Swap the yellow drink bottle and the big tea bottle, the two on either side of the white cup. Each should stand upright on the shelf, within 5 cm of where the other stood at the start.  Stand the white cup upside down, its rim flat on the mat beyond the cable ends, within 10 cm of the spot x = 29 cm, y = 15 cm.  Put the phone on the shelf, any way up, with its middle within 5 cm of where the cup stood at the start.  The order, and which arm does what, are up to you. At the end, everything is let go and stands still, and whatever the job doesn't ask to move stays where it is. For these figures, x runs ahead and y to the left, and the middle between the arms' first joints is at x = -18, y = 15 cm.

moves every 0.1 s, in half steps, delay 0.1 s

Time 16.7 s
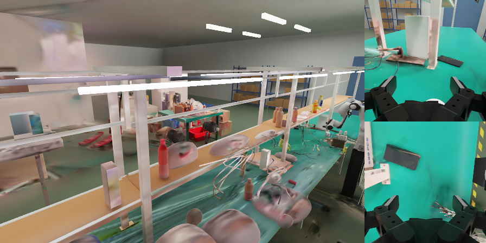C516 R999715999499600502565502424085e999631982 L999741999548524585587498451085e999631930

L469300455484460503500
L469302455484460503500
L471302458486460502500
L475302461487458500500
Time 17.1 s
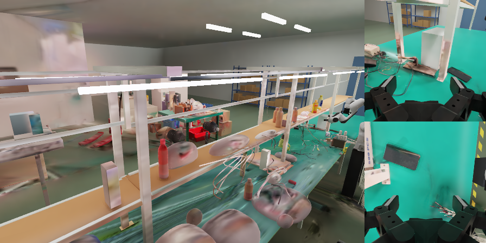C516 R999715999499600502565502424085e999631982 L999712999531530590595497468085e999625912

L475304461487460500500
L472306465487458500500
L466304472487456500500
L459300489487450500500
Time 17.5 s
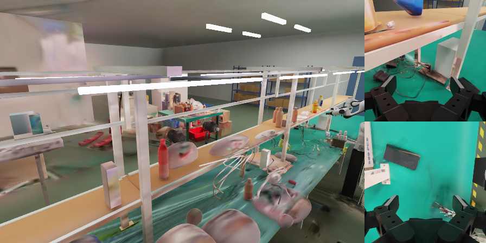C516 R999715999499600502565502424085e999631982 L999684999512536592599496488085e999630898

L454300502487446500500
L449308522487438500500
L442316537486432498500
L438336550486430498500
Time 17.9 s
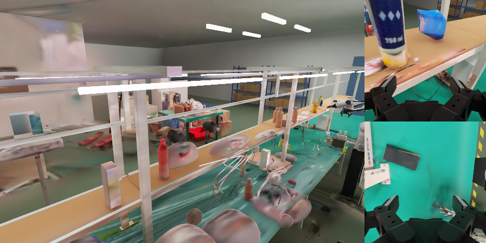C516 R999715999499600502565502424085e999631982 L999654999482545588598498521085e999637899

L437350557487432500500
L444380554491444500500
L455404546496456500500
L475438530499474498500
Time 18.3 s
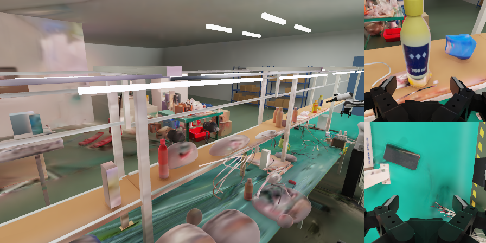C516 R999715999499600502565502424085e999631982 L999639999460549577589501546085e999639909

L489460519499486498500
L498472510501494497500
L503478507
L506480508
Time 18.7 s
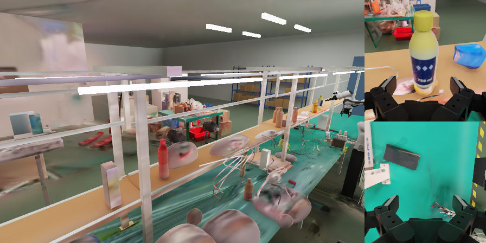C516 R999715999499600502565502424085e999631982 L999637999456550574586501551085e999640915

L506480508
L505482506
L503488505
L499494503
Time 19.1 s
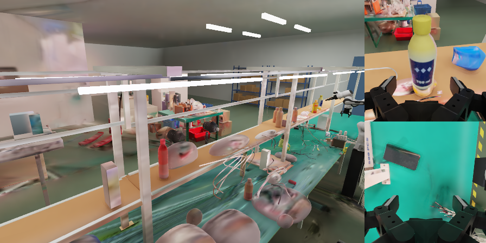C516 R999715999499600502565502424085e999631982 L999635999455550574586501551085e999640915

hold
hold
hold
hold
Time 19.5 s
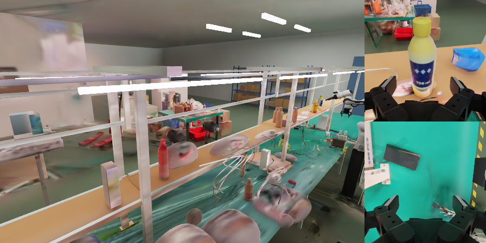C516 R999715999499600502565502424085e999631982 L999634999455550574586500551085e999640915

hold
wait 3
L493508512
L481518525
L465532548
